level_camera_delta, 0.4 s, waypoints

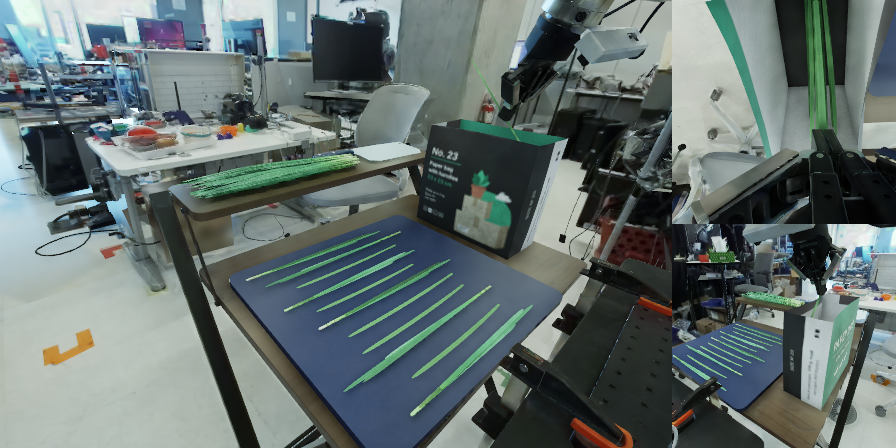R 333 93 667, -11 92 38, -85 12 -52, 5. Camera 361, 2 46 89, 100 -4 0

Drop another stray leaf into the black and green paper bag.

R499504511502499501495
